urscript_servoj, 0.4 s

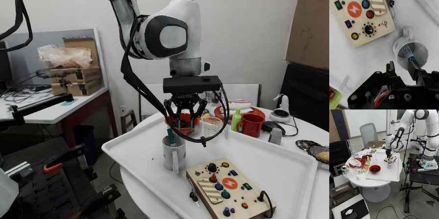R joints -4 23 -2 -137 0 160 -52, 491 -54 156, 0 1 -100, -71 71 0, 30. Camera 136 -378 417, 59 71 -39, 75 -66 -6
servoj([-0.0752, 0.3959, -0.0413, -2.3988, 0.0081, 2.8006, -0.9058])
rq_move(165)

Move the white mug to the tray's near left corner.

servoj([-0.0863, 0.5082, -0.0335, -2.3675, 0.0098, 2.8786, -0.9095])
rq_move(164)
